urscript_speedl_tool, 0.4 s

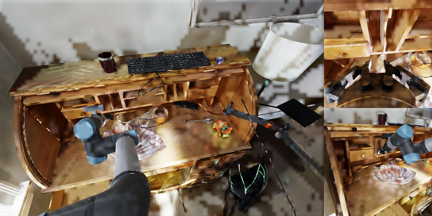R -335 671 547, -10 64 76, 99 0 13, 42. Camera 1054, 0 74 67, 100 1 0

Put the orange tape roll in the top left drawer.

speedl(in_tool([-0.028, 0.147, 0.022, -0.07, 0.02, 0.06]), a=5)
rq_move(130)
